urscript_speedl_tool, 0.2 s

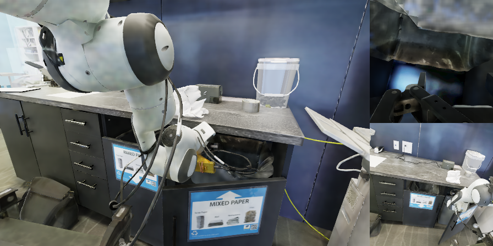R 123 377 756, 46 49 74, -88 18 44, 80. Camera 226, 1 32 95, 100 -2 0

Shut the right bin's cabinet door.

speedl(in_tool([-0.003, -0.004, 0.000, 0.02, 0.01, -0.01]), a=5)
rq_move(0)
